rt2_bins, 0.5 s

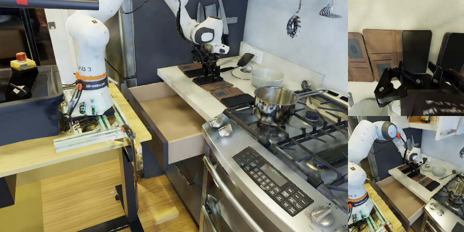R 650 97 8, 0 2 -100, -1 100 2, 88. Camera -135 -1142 638, 35 78 -52, 91 -41 0

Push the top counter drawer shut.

0 119 123 159 128 129 129 17
